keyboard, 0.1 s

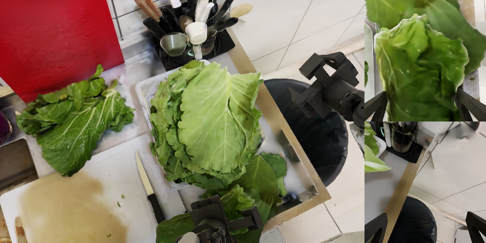R 273 774 374, -34 61 72, 67 -38 64, 89. L 87 929 81, 27 90 34, 34 24 -91, 79. Camera 1009, 0 95 33, 100 0 0

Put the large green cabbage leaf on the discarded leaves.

R> x1 L> d7 w3 x3
